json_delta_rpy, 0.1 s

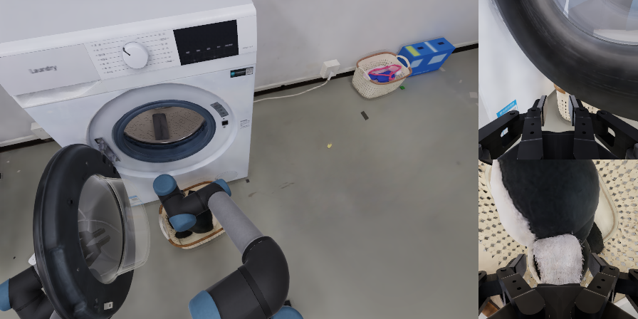R 508 27 117, 0 0 -100, -91 41 0, 77. L 440 290 267, 46 -85 -27, -88 -47 0, 28. Camera 78 -111 1196, 49 -14 -86, -28 -96 0

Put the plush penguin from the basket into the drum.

{"right": {"grip": 0.86}}
